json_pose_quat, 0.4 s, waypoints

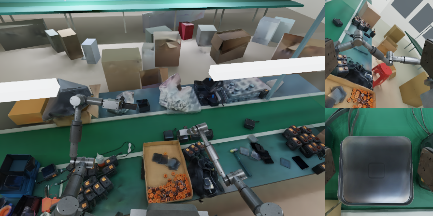R 733 -153 77, 51 12 -85, 20 -98 -2, 78. L 561 205 558, 0 -99 -15, -77 -10 64, 78. Camera -120 46 1252, 70 -1 -71, 2 -100 3
{"right": {"position": [0.733, -0.153, 0.077], "rotation": [0.036, -0.957, -0.096, -0.270], "gripper": 0.078}, "left": {"position": [0.561, 0.205, 0.558], "rotation": [0.589, 0.689, -0.319, 0.276], "gripper": 0.078}}

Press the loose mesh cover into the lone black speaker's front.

{"right": {"position": [0.733, -0.153, 0.074], "rotation": [0.030, -0.970, -0.097, -0.219], "gripper": 0.048}}
